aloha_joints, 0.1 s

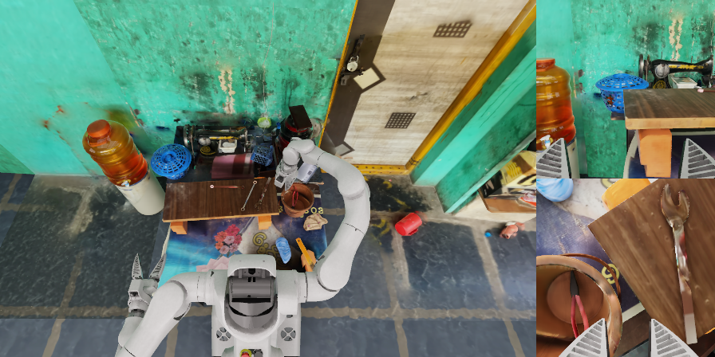R joints 58 -31 -127 -78 13 20 60, 564 -131 205, 4 7 -100, 49 86 8, 40. L joints 139 31 -18 -106 -44 -53 -9, 203 467 197, 98 3 -21, 3 -100 0, 108. Camera -163 -19 1507, 51 -3 -86, -1 -100 3
[2.430, 0.535, -0.321, -1.856, -0.768, -0.925, -0.160, 0.90, 1.012, -0.535, -2.225, -1.369, 0.223, 0.357, 1.053, 0.33]

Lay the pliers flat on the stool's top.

[2.430, 0.535, -0.321, -1.856, -0.768, -0.925, -0.160, 0.92, 1.061, -0.582, -2.262, -1.433, 0.137, 0.416, 1.015, 0.35]
